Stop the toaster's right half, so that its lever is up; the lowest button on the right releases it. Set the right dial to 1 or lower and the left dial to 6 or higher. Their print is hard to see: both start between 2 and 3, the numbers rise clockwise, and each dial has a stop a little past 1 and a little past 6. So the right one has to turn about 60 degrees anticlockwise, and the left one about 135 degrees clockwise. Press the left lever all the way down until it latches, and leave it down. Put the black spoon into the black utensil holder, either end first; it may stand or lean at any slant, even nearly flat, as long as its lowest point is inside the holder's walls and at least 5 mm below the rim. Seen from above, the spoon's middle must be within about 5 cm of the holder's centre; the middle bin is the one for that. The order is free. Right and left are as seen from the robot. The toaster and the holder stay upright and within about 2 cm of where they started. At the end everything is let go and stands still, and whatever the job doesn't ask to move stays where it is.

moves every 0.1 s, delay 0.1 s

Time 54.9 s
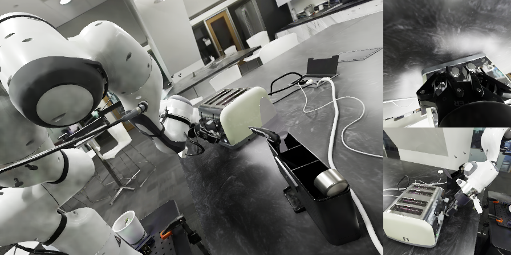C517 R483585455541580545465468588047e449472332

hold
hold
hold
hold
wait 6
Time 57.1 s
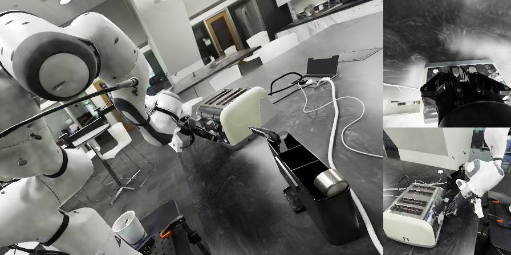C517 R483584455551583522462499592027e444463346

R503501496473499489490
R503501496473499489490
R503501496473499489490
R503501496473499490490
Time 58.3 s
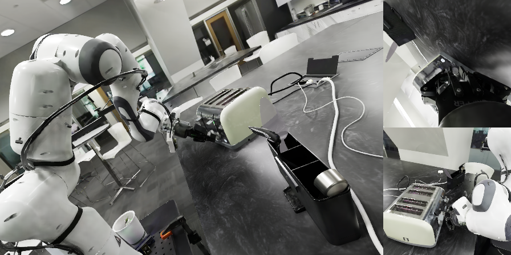C517 R483583454575560472471569567027e440467381

R503500496484502496490
R503500495485502497490
R503500495485502497490
R503500495486502497490
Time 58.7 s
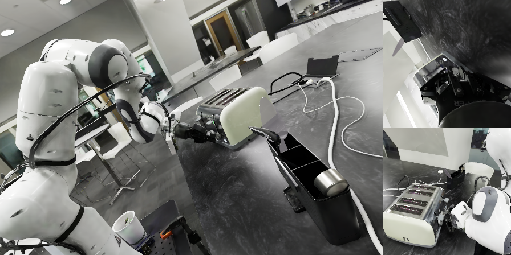C517 R483583454577554466473575560027e440469385

R503500495486501497490
R500500500500500500490
R500500500500500500490
hold
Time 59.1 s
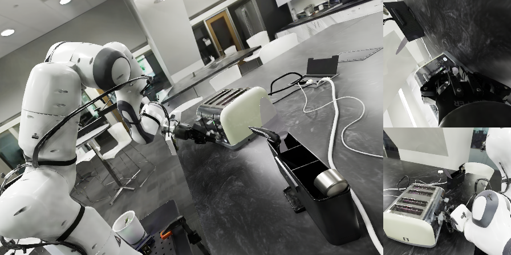C517 R483583454578552465475577558027e440470387

hold
hold
hold
R500500500499500500521
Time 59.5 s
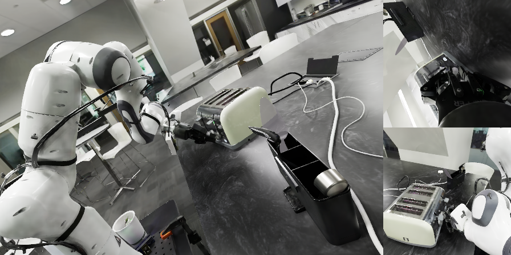C517 R483583454577553465474577559027e441470387

R500500500499500500521
R499500500499500500521
R499502499499500500513
R494504496498501501505
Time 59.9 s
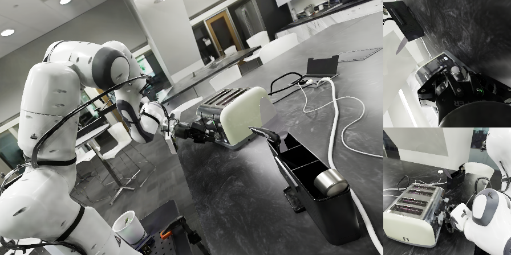C517 R483582455578552465475577559048e440470387

R489505494
R481502495505503507500
R475499496511505512500
R473485508516507516500
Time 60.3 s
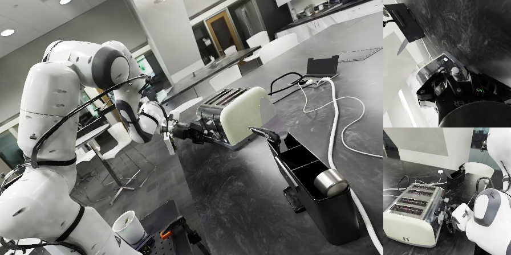C517 R479582454575556465473574561048e440468384

R475472517519508519500
R476462526519508520460
R476457531519507520460
R477457535518506520460
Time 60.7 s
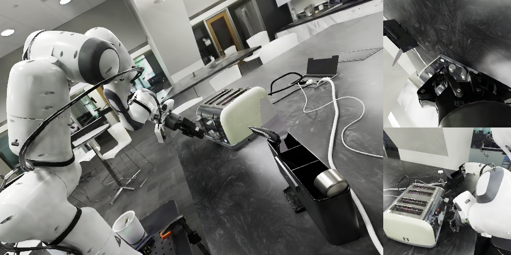C517 R472572460560575471468555577035e439463376

R478458536518506521465
R489467533519504521474
R499475530520503520483
R508487522518502517492
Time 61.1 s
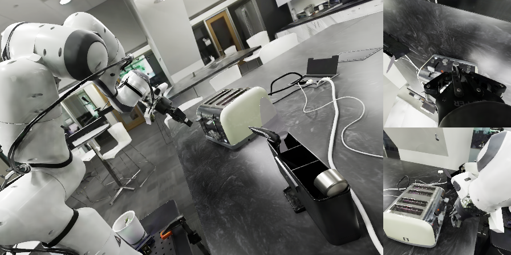C517 R466559469544588483465534587000e438460368

R511497516515500514500
R509503513512499512500
R506505512510499511500
R504505511509499509500
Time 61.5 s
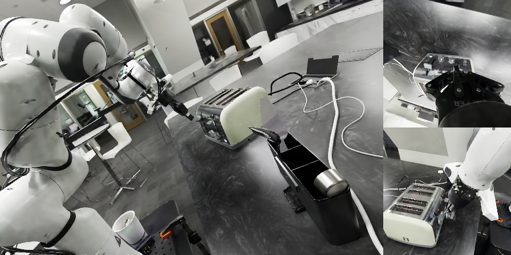C517 R471558472536593493464521591000e441460362

R505504511509498509500
R505502510508498507500
R504502508507498506500
R501502507505498505500
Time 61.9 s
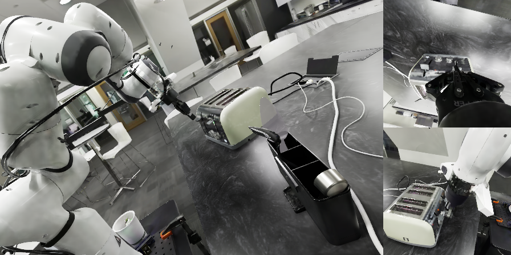C517 R472558473531595498464514592000e443462359

R500502507504498504500
R499502506503498503500
R499501506503498503500
R500501504502498502500
